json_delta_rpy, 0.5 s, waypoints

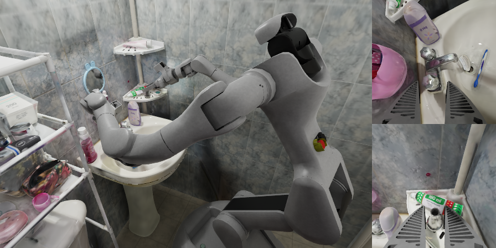R 799 -141 186, 82 24 -53, 30 -95 4, 45. L 706 178 84, 43 -36 -83, -90 -13 -41, 65. Base. Camera -209 632 775, 55 -62 -56, -75 -66 0

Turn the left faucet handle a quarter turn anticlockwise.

{"right": {"position": {"x": -11.7, "y": -6.0, "z": 12.3}, "rotation": {"roll": 0.4, "pitch": -2.2, "yaw": 0.0}, "grip": 0.39}, "left": {"position": {"x": 3.8, "y": -1.9, "z": -4.9}, "rotation": {"roll": -0.1, "pitch": 0.1, "yaw": 0.0}, "grip": 0.55}, "base": {"forward": 0.0, "left": -0.1, "turn_left": 0.0}}
